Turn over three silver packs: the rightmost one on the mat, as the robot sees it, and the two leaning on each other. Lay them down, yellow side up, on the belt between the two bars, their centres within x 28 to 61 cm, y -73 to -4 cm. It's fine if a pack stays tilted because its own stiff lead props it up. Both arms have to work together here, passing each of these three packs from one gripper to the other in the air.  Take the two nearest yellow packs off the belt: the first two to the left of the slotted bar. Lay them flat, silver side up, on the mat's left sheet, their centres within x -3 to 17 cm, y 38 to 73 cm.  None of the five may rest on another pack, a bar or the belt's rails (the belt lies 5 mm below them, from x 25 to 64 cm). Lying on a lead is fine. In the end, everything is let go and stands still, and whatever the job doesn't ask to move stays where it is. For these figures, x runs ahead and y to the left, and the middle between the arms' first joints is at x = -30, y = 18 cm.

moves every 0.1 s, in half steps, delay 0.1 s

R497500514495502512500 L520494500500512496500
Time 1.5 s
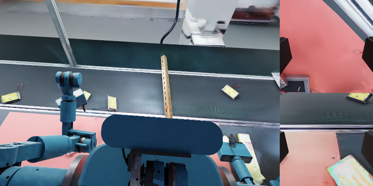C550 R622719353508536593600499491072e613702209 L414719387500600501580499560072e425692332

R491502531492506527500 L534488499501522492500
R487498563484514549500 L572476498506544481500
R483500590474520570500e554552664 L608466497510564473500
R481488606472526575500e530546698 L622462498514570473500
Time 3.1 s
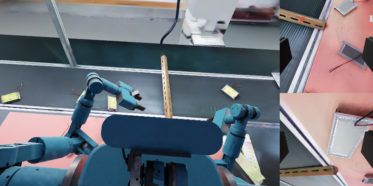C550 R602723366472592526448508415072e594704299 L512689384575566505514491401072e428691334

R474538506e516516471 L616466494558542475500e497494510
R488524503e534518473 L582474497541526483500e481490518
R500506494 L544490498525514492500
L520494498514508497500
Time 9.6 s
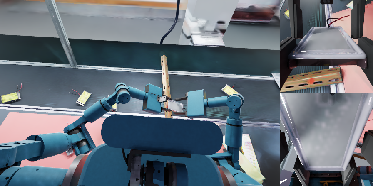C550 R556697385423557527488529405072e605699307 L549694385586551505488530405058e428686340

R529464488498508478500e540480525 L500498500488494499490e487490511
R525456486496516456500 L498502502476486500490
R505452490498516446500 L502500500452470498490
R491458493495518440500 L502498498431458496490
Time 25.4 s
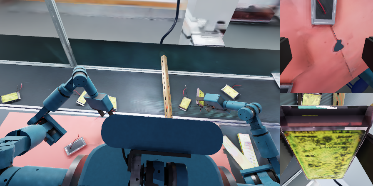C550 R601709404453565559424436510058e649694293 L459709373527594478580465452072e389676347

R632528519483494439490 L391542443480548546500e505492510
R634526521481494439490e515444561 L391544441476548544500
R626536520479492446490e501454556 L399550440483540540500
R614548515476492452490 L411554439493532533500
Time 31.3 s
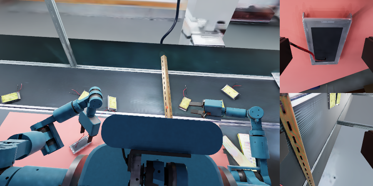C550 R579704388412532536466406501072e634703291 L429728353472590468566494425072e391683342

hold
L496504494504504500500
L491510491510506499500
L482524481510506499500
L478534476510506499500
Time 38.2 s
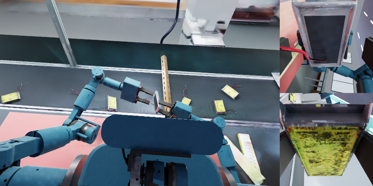C550 R531689381407484534518402503057e609710282 L519686392593520470522403503072e425680345

R605540531505518441490 L407528546502498546500
R606542541503520436490 L420544547503496560500
R608538543505516433490 L422546549503494566500
R610542543502514432490 L424544548503494564500
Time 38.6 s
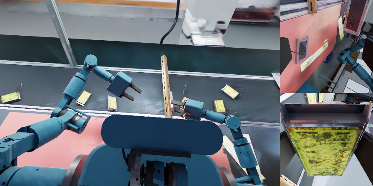C550 R553698389415524546474404502057e630706284 L500694401579554473557418503072e415669354

R608538545500512432490 L424544548507492562500
R606536545498508432490 L424542548509490561500
R608532547496504432490 L423544544509488561500
R606534543494502432490e516444575 L422542547511486561500
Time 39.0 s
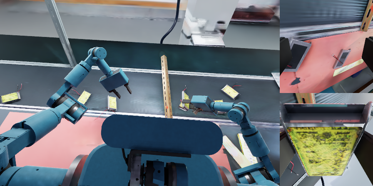C550 R577707398442563551429430506057e643695297 L482705412546587481589455506072e415655361

R604532544490500433490e502444576 L424542546511488561500
R604530546489498435490 L422544547513486563500e559462507
R602540546487498437490 L431552540515488555500e556484499
R597556538483498439490 L443562533514490543500
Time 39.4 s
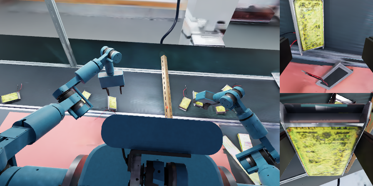C550 R601716407481588544404475509057e644684312 L465715422502600493599499514072e424646364

R558574523487498463490 L467556515508494523500
R521584510495500486490e471524492 L490546499500500506500
R508570501e476532482 L496524498
R500558496 L498506498
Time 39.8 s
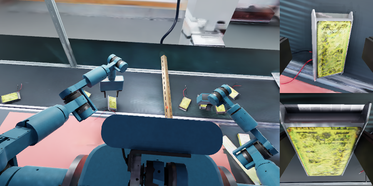C550 R612731411503593538400500509057e641681317 L458726425487599497597513518072e430647363

R500534498
R500516498
R500506498
hold
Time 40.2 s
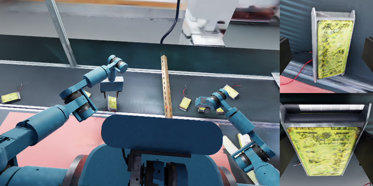C550 R612737411503593538400499509057e639683316 L458726425487599497597514518072e430647363

hold
hold
hold
R500500500500500500515 L502508498500502498500
R500498500500500500515 L505516494500506494500
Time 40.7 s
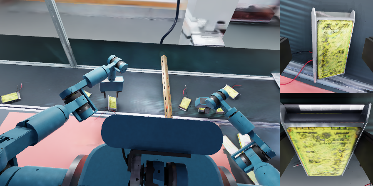C550 R612737411503593538400499509057e639683315 L458726425487599497597514518072e430647363

R500482494500500500508 L505536488499508492500
R499468488 L503552486499508492500
R494434474500494500500 L499550486
R489404463500490498500 L497542490
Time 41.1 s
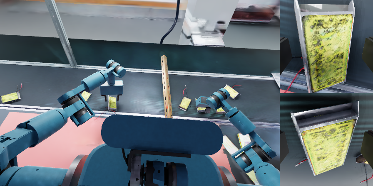C550 R611732408503593537400500508071e640683315 L459734423492600497599508512072e427654361

R466420473507462493500 L500526496
R446448478509434489500e512498495 L500514496
R463472485505450490500e504502496 L500506498500500500475
R475486494506470496500 L500502500500500500475
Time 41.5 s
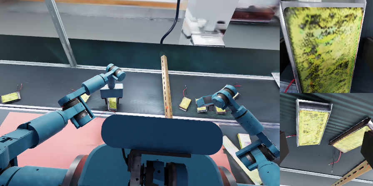C550 R604717403496591541403506477071e644680316 L459739422492600497599508512066e426656360

R488494497504486498500 L500502500500500500487
L498502500500500500490
L500500500500500500490
L500500500500500500490
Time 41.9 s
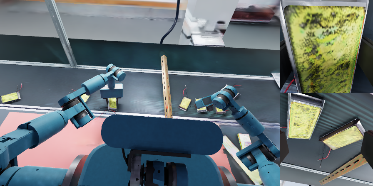C550 R601716402493591542406508468071e645680315 L459739422492600497599508512058e426656360

R492496497502486498500 L500480500
R480492496503474494500 L500462500
R459484491511450489500 L511434493498520496490
R441476487517428485500 L523412482493540493490
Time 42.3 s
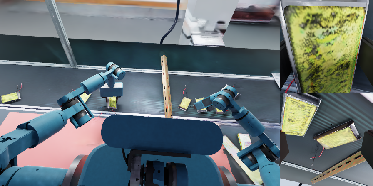C550 R598715401490590543413513452071e646680315 L459734421492600497599508509058e425656361

R439476485520422480500 L536428475491562489490
R435474485526420478500e508498497 L548450468491580483490
R433472486530422477500e504502496 L551454464492584481490
R430474484530422477500 L547454464492584481490
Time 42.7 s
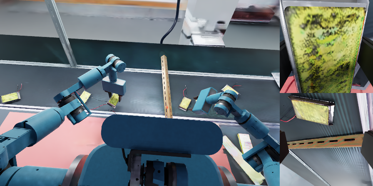C550 R583709398476584548459536416071e650678315 L468720415500600491590496458058e422652363

R432474482534424475500 L547454462494584478490
R434472483538426475500 L549456462496582476490
R433474486540426475500 L551456462500584476490
R433474486542430474500e496500500 L549454464502582474490e512496499
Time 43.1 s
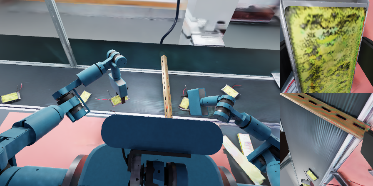C550 R567703395461577551520561423071e652675315 L479710406510598484543482412058e422649364

R432474484546432474500e492508499 L549454464502582472490e514498499
R430474482548432474500 L551456462504580472490
R432474484552436472500 L549456464508576471490
R430474484554438473500 L547458464508572471490
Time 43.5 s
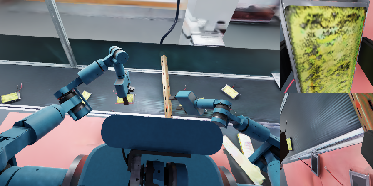C550 R552697392448567553564572473071e652674316 L489700398519596478477482404058e424647364

R432476484556440471500e488502505 L532470475506550479490
R435474485560442471500e484506505 L519482486503530486490
R428474482560444473500 L507492493501514494490
R430474482564448473500
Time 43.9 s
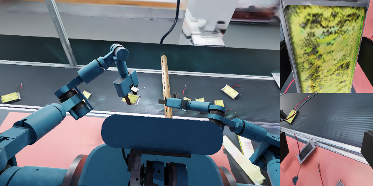C550 R537691388437555554577552537071e651673318 L496695393524593474444491418058e426646364

R432474484566450472500
R432476484568452472500e479502512
R435474485568458474500e472514506
R434474483566462476500
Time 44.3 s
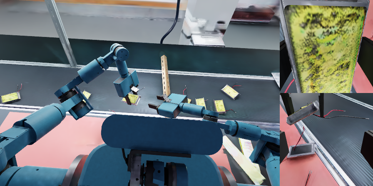C550 R522684385426542553560504580071e648671321 L496694393524593474444492418058e426645364

R455484488547474482500
R473492494529486490500
R486496497514494495500
hold
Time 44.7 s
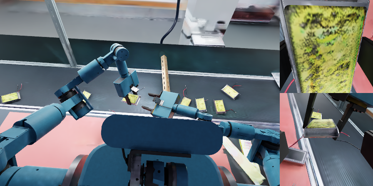C550 R513681383421534552544471585071e644671324 L496694393524593474444492418058e426645364

hold
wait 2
R494504504
R487510507
R469520517496500498500
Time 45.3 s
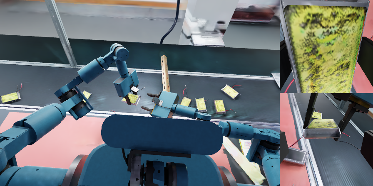C550 R512681383422534552544471585071e643671324 L496694393524593474444492418058e426645364

R456530524494500497500e456490528
R456524524
R462522523
R473514516
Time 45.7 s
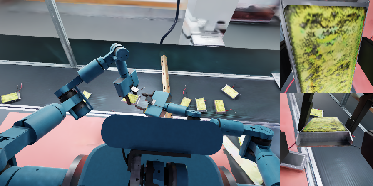C550 R504687388422537551543473586071e635670328 L496694393524593474444492418058e426645364

R485508509
R492504505500500500475
R496502500500500500475
R498500500500500500487
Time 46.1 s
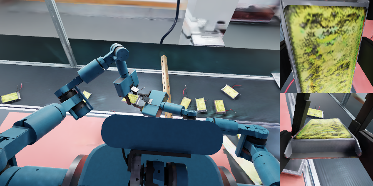C550 R501689390422537551543473586059e632671329 L496694393524593474444492418058e426645364

R500500500500500500490
R500500500500500500490
R500500500500500498490
L500500500500502500515
L500500500500500500515
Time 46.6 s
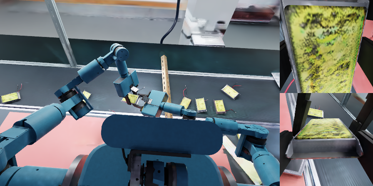C550 R500689390422537551543473586058e631671329 L496694393524594474444492418061e426645364

L496484504500500500508
L493468509
R500500500489504507490 L484446505511494491500
R500500500477510514490 L476428498523488482500
